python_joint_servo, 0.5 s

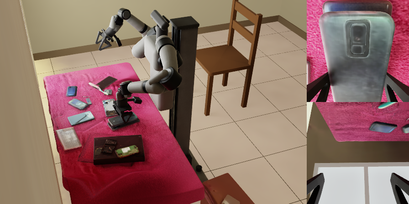R joints 48 57 113 -137 -53 -89 -15, 299 -381 224, 71 0 -71, 0 100 1, 89. L joints -67 70 -90 -133 -43 -17 -62, 298 128 36, 2 0 -100, -17 98 0, 70. Torso joints 507. Base. Camera 678 1724 1330, -27 -76 -59, -94 33 0
right.servo_j([0.831, 0.989, 1.972, -2.396, -0.934, -1.556, -0.255])
right.gripper.move(0.089)
left.servo_j([-1.166, 1.230, -1.565, -2.321, -0.745, -0.301, -1.084])
left.gripper.move(0.070)
torso.move(0.507)
base.move(0.000, 0.000, 0.000)

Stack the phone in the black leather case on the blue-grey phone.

left.servo_j([-1.141, 1.209, -1.574, -2.302, -0.773, -0.289, -1.072])
left.gripper.move(0.090)
